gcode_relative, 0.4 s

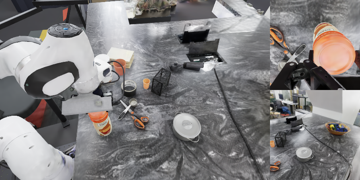R 251 65 173, 1 2 -100, -98 22 -1, 72. Camera 284 -285 697, 21 59 -78, 94 -33 0

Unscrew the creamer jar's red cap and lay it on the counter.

G91 G1 X0.1 Y-0.2 Z17.4 A-0.1 B0.0 C-0.2 S32.4
